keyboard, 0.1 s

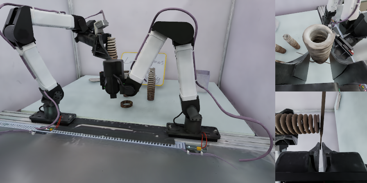R -158 208 767, -16 0 99, -1 100 0, 5. L -119 128 803, 87 29 -39, -41 0 -91, 48. Camera 403, 0 36 93, 100 0 0

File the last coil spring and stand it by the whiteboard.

R> a5 s10 q2 x5 L> d1 w1 x44
